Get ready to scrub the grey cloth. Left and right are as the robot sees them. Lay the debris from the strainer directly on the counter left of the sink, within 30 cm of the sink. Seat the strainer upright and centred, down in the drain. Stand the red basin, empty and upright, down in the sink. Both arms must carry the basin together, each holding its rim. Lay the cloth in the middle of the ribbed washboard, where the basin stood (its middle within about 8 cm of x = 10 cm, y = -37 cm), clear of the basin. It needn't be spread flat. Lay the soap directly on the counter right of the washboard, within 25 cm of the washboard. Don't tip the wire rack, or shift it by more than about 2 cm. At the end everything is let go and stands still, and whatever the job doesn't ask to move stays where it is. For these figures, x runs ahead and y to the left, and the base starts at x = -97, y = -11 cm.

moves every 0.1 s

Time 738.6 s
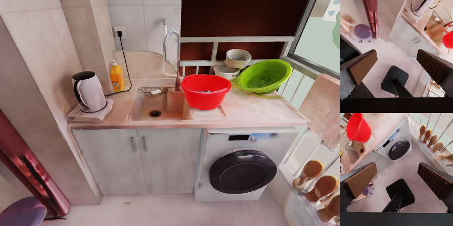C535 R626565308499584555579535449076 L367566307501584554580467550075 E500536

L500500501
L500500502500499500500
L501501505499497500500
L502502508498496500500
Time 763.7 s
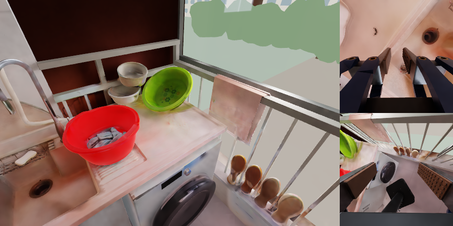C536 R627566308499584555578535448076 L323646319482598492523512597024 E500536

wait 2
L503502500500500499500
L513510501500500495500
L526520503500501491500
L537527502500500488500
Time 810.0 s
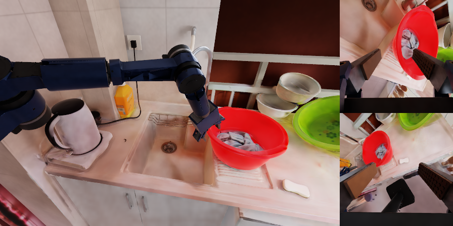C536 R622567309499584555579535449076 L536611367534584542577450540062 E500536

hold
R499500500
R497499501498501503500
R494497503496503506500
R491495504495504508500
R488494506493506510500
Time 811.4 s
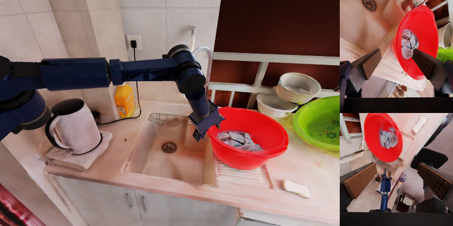C536 R602558337463588530512537408076 L536611367534584542577450539062 E500536

R490513560485524515500
R495521563486525514500
R502529566487526513500
R507538567488526512500
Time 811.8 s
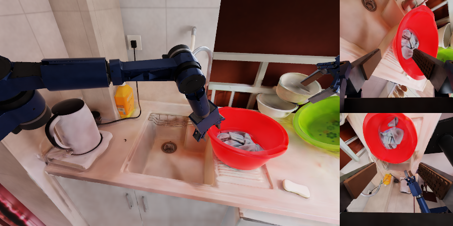C536 R601567366455584530468516407076 L536611367534584542577450539062 E500536

R513546565488527510500
R519553559489526508500
R523557553490525507500
R526559545491523505500
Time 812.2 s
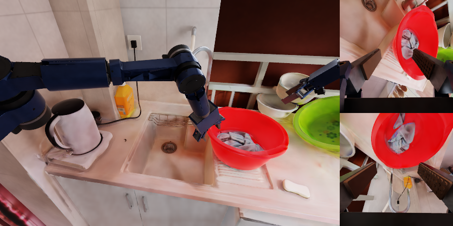C536 R610588392457583535433497426076 L536611367534584542577450539062 E500536

R527558539493521504500
R527554530494518503500
R526548523495515502500
R522540516496513501500
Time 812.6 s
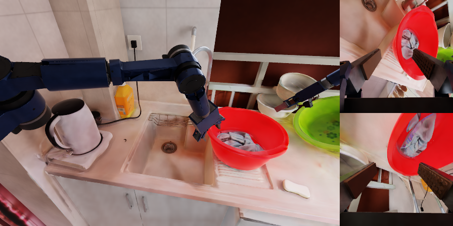C536 R621610405464584539416489447076 L536611367534584542577450539062 E500536

R516530510498509501500
R509517505499504501500
R503506501
hold
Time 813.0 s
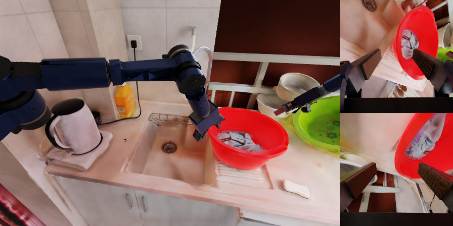C536 R625616407466585540413487452076 L536611367534584542577450539062 E500536

hold
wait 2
R498504502500500500472 L503505502500500500485
R496508504500501500472 L505510505500501500485
R497505502500500500480 L503507502499501500490
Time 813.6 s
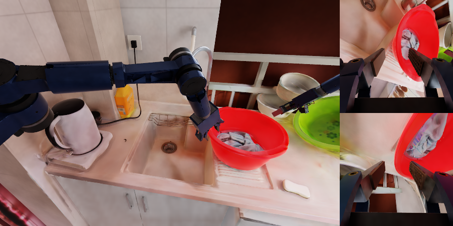C536 R624617408466585541413487453047 L537612368534584542577450539047 E500536

R497505501 L503507503
R496508503 L505510506
R498505502 L503507503
R497505502 L504507502
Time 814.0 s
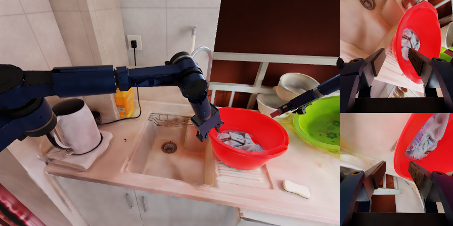C536 R623620409466585541413487453046 L538615370534585541577450539047 E500536

R496508503 L506509505
R498505502 L503507503
R498505502499501500500 L503507503
R496508504 L505510505
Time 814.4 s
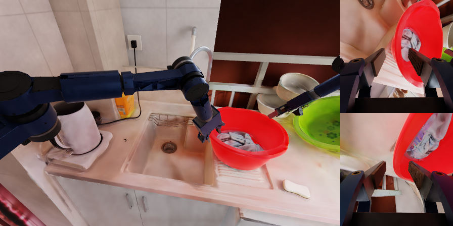C536 R621622410466585540413487453046 L540619372534585541577450539047 E500536

R497505502 L503507502
R497505502 L504507502
R497508503 L505510505
R498506502 L503507503
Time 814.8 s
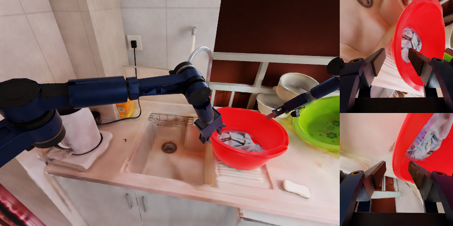C536 R620625412466585540413487453046 L542622373534585541577450539047 E500536

R498506502 L503507503
R497508504 L505510505
R498505502 L503507502
R498505502 L503507502
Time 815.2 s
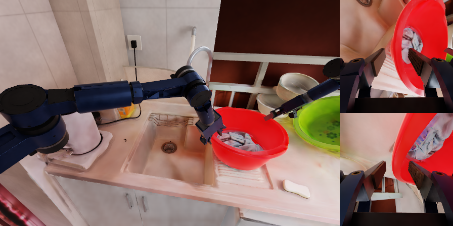C536 R619627413466585540412487453046 L543625375534585541577450539047 E500536

R497507503 L504509504
R497505502 L503507502
R498503501 L503507502
R499503501 L503508504
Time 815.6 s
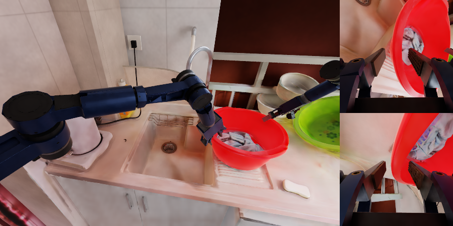C536 R618629414466585540412487453046 L545628377534584542577450539047 E500536

R499503501 L503508503
R500502501 L502505502
R499502501 L501503500
R499503501 L501503501
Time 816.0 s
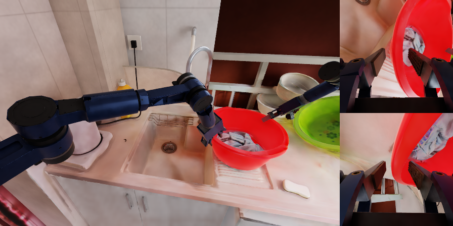C536 R618630414466585540412487453046 L545630378534584542577450539047 E500536

R499503501 L501504501
R499501501500500500460 L501502500500501500460
R500500500500500500460 L500500500500501500460
R500500500500500500466 L500500500500500500465
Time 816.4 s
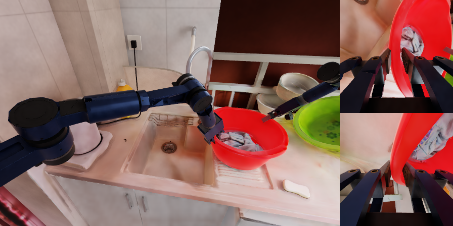C536 R617631414466585540412486454021 L546630378535584542577449538020 E500536

R500500501500499499480 L500501500500500501480
R500500500500499499480 L500501500500500500480
R500500500501500500480 L500500500500501500480
R500496500 L499496500
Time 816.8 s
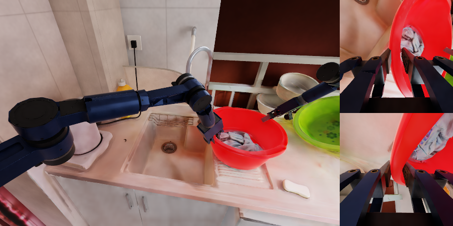C536 R617631415466585540412487454021 L546630379535584542577449539020 E500536

R501492500 L500492500
R500490500 L500489501
R500488501 L501488501
R500488501 L501488500
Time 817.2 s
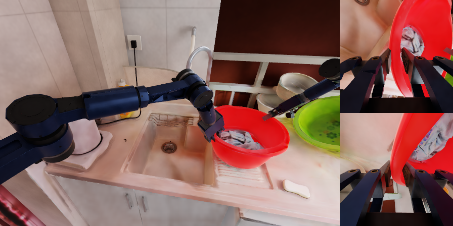C536 R617627414466585539413486453021 L546627378534584541577450539020 E500536

R500488501 L500488500
R500493501 L500493501
R500498501 L501498501
hold
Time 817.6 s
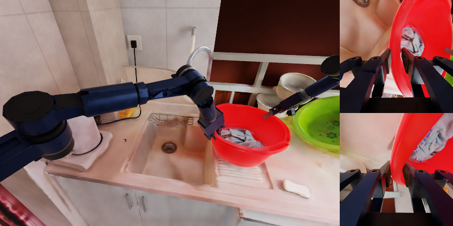C536 R617625414466585540413486453021 L546624378534584541577450539020 E500536

hold
R494499501 L494499501
R488500501 L489499501
R486500502 L486499503
R486500502 L486500501
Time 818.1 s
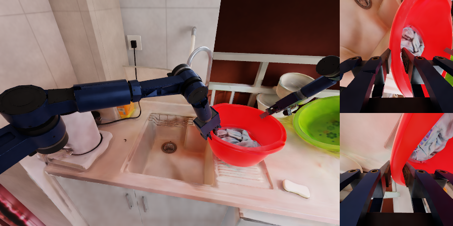C536 R612625414466585540413487453021 L541624378534584541577450539020 E500536

R486500502500499500490 L486500501500500500490
R488500502 L488499503
R488500501 L488499502
R487500501 L487500501
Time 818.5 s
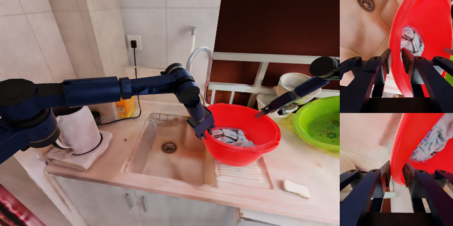C536 R607625415465585539413487452021 L536624379534584541577450539020 E500536

R486500502 L487500501500499500490
R486500502 L486500502
R487500502 L487500502
R488500502 L488499502
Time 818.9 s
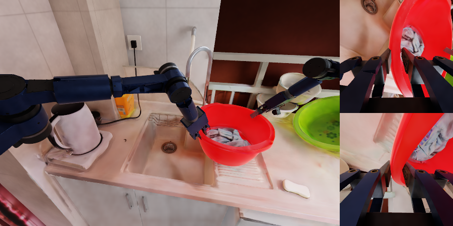C536 R602625416466585539413487452021 L531624379534584542577450540020 E500536

R487499502500499500490 L488499501
R486500502 L487500502
R486500502 L487500502
R486500501 L486500501
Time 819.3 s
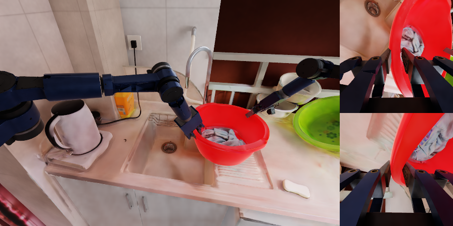C536 R596625416465585539414487451021 L525624379534584542576450540020 E500536

R486500502 L486500501
R488500502 L488500502500499501490
R488500502 L488500502
R487500501 L488499501
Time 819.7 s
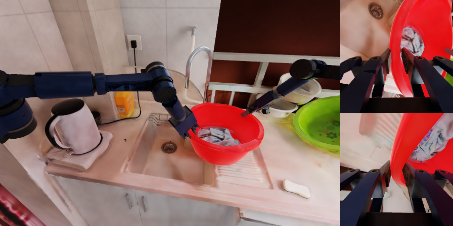C536 R591625417465585539414487451021 L520624380533585542576450541020 E500536

R486500501 L487500501
R486500502 L487500501
R486500502499499500490 L486500501
R487500502 L488500501
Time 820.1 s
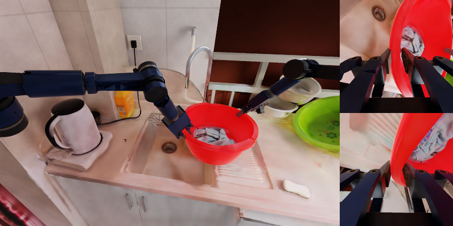C536 R584625418465586538414487451021 L513624380533585542576450542020 E500536

R487500502 L488500502
R487500502 L487500502
R486500502 L487500501501500500490
R486500501 L487500501
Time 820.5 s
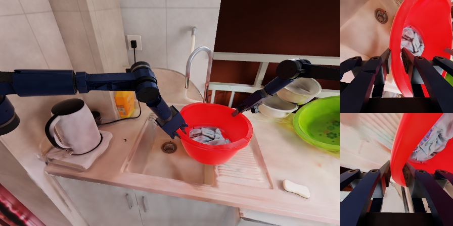C536 R578625418465586538414487450021 L508624380533584543576450542020 E500536

R486500501 L486500501
R488499502 L487500502
R488500502500499500490 L488499502
R487500502 L487500501
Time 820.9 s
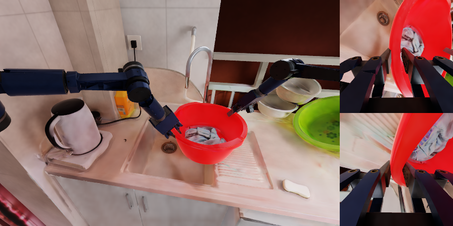C536 R573625419465586538414487450021 L503624381533584543576449542020 E500536

R486500502 L487500501500499500490
R486500502 L487500501
R486500501 L487500501
R488500501 L488500501
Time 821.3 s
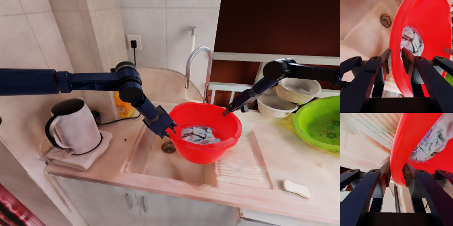C536 R567625420465586537415487449021 L497624381532584543575449542020 E500536

R488500502 L488500502
R487500502 L487500502
R486500502 L486500501
R486500502500499500490 L487500501
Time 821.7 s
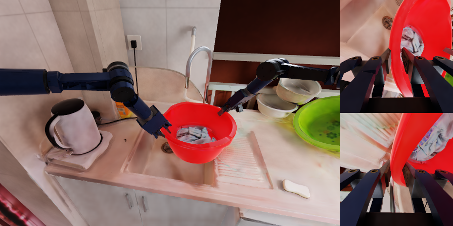C536 R561625421465586537415487449021 L491624381532584543575449542020 E500536

R486500502 L487500501
R488500501 L488500501
R488500501 L488500501
R487500502 L487500501500500500490
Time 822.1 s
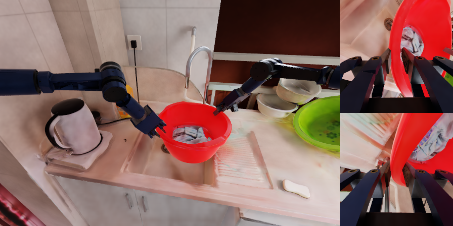C536 R556625421464586537415487448021 L487624382532584543575449543020 E500536

R486500502 L486500502
R486500502 L486500502
R486500502 L487500501500499501490
R488500501 L488500501
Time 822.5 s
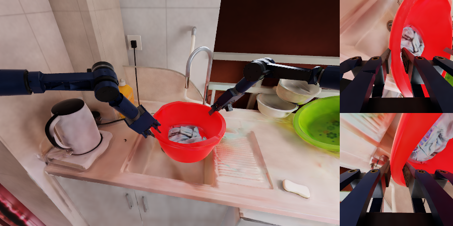C536 R549625422464586537415487448021 L480624382532584543575450543020 E500536

R488501501500500501490 L489500501
R487502502 L487501501
R487502502 L487502501
R486502501 L487502501
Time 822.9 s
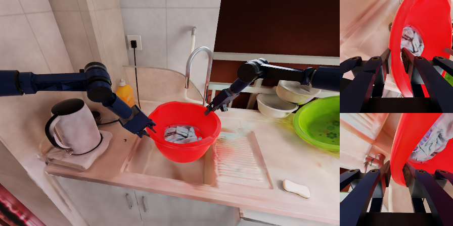C536 R544626423464585537416487448021 L475624382531584543575450543020 E500536

R486502502500499500490 L486502501
R488502502 L488502501
R490506501 L491506501
R492510501 L492510501
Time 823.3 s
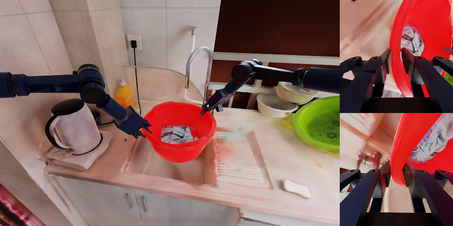C536 R539627424463585537416487447021 L471626383532584544574450544020 E500536

R492511501 L492512500
R491511500 L491512500500500500490
R492511500 L491511501
R494509500 L494509501
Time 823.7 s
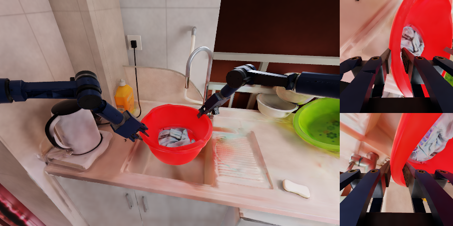C536 R535632424463585537416487447021 L467631383532584544574449544020 E500536

R497510500 L497511500
R499513500 L499513499
R499515500 L499514499
R500514500 L499514500
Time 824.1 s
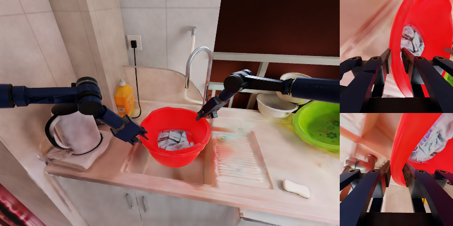C536 R535636424463585537416487447021 L466635383532584544574450544020 E500536

R500514500 L500514500
R500512500 L500512500
R500513499 L499513500
R500514500 L500514500
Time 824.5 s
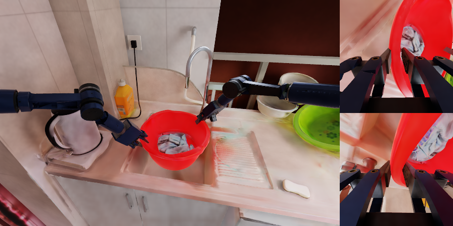C536 R534641424463585537416487447021 L466641383532584544574449544020 E500536

R501514500 L500514499
R501514499 L500514500
R500514500 L500515500
R500512500 L500513499
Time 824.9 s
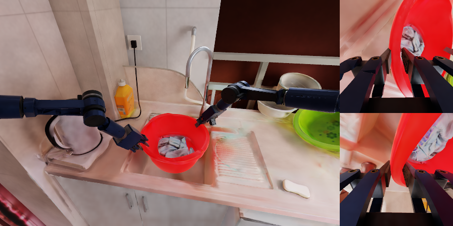C536 R535648424463585537416487447021 L466648383532584544574449544020 E500536

R500512499 L500512499
R501514500 L500513500
R500515500 L499514500
R500514500 L499515500
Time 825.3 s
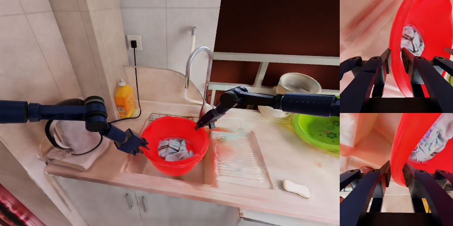C536 R534654424463585537416487447021 L466653383531584544574450544020 E500536

R501514500 L500515499
R501514499 L500515499
R500509499 L500509500
R500510500 L500509500
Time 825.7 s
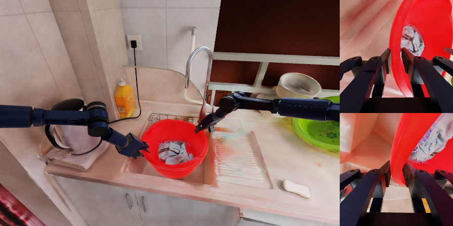C536 R534659424463585537416487447021 L466658383531584544574450544020 E500536

R501513501 L500513500
R500514500 L500515499
R500514499 L500514500
R501514499 L500514500
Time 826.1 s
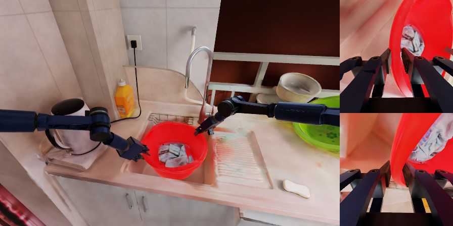C536 R534664424463585537416487447021 L466664383531584544574450544020 E500536

R501514500 L500515499
R500509500 L500510499
R500509500 L500509499
R501512500 L500512500
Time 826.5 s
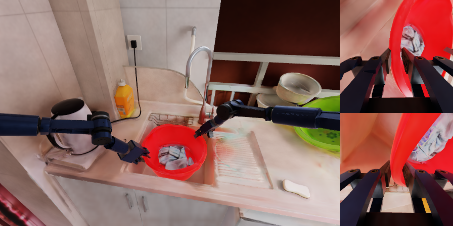C536 R534669424463585537416487447021 L466669383531584544574450544020 E500536

R500514499 L500515500
R500514500 L500515500
R500508500 L500508499
R500509499 L500508499
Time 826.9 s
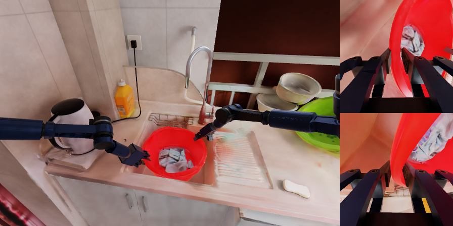C536 R534674424463585537416487447021 L466674383531584544574450544020 E500536

R501513500 L499513500
R500513500 L499514499
R500512500 L500512500
R500510500 L500510500
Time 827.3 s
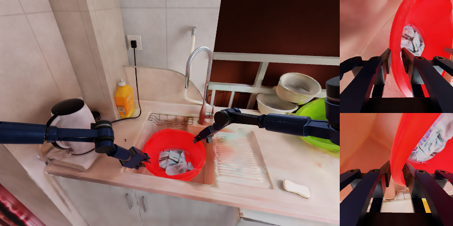C536 R534679424463585537416487447021 L466679383531584544574450544020 E500536

R501508500 L500508500
R500506500 L500506499
R500505500 L499506499
R500502500500500500514 L500503500500500500514
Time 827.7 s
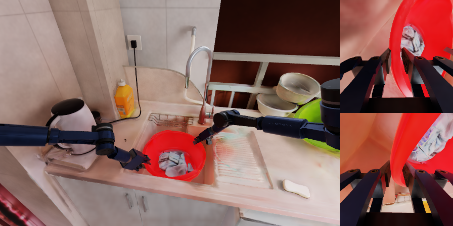C536 R534681424463585537416487447021 L466681383531584544574450544020 E500536

R501500500500500500512 L500501500500500500513
R501500501500500500510 L500501500500499500511
hold
hold
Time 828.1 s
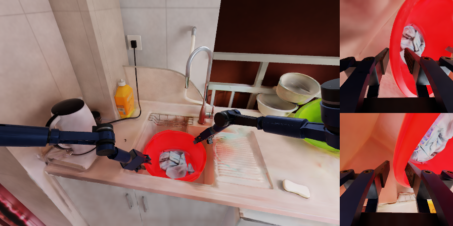C536 R536681425463585538416488446031 L466681383531584544575450543031 E500536

hold
hold
R502495497 L498495498
R505490495 L496489495
R506488496 L495488495
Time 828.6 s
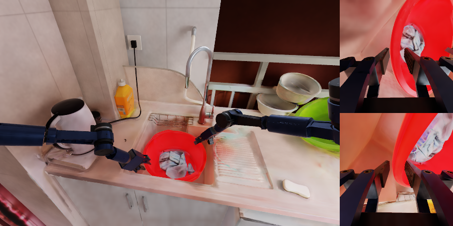C536 R537680423464585537416487447031 L465679381531585543575450544031 E500536

R506488496 L495488495
R504487498 L497487497
R502486500 L500487500
R501485501 L500486501
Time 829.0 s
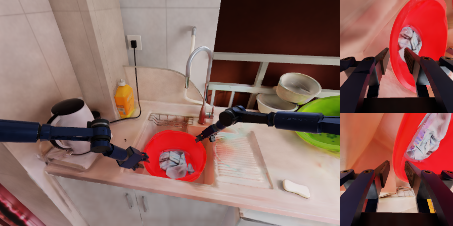C536 R538674422463585537416487447031 L464673380531585544575450544031 E500536

R501486501 L500486501
R500486501 L500486501
R500486501 L500486500
R500486501 L500486500
